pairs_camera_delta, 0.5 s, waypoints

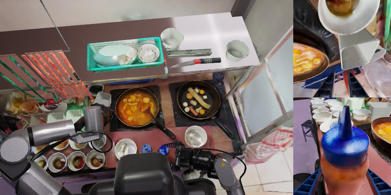R 78 273 986, -89 -1 46, 22 -89 40, 74. L -208 47 1048, -3 -15 99, -93 -35 -8, 20. Camera 1089, -2 -41 -91

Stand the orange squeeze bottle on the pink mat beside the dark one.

R: position x=+34 y=-3 z=-26 rotation rx=+0.0 ry=-0.3 rz=+0.2 grip=+1 | L: position x=-1 y=+0 z=+0 rotation rx=+0.1 ry=+0.0 rz=+0.3 grip=+1
